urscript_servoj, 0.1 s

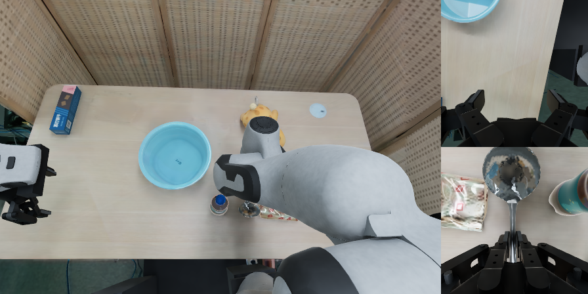R joints -19 3 17 -156 -1 147 139, 349 -263 71, -20 1 -98, 9 100 -1, 10. L joints 0 -41 1 -153 -1 112 46, 329 249 319, -1 -3 -100, -100 -1 1, 85. Camera 162 -103 883, 38 -10 -92, -13 -99 5
servoj([-0.3297, 0.0457, 0.2894, -2.7208, -0.0230, 2.5598, 2.4291]) # right
rq_move(226) # right
servoj([-0.0034, -0.7076, 0.0190, -2.6761, -0.0198, 1.9565, 0.7958]) # left
rq_move(0) # left

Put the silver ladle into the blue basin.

servoj([-0.3181, -0.0639, 0.3014, -2.6854, 0.0282, 2.4693, 2.3340]) # right
rq_move(255) # right
